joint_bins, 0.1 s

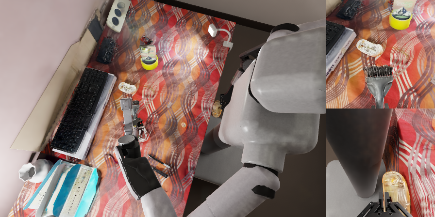R joints -67 42 1 -113 -17 -25 35, 40 -139 -22, 13 76 -64, 99 -10 9, 2. L joints -56 54 78 -99 -49 36 -25, 450 95 100, 26 -56 -79, -90 -43 0, 16. Camera 239 279 1025, 10 -28 -95, -95 -32 0

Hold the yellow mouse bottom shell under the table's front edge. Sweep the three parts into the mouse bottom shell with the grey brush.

129 128 128 128 128 128 128 0 128 128 128 128 128 128 128 0
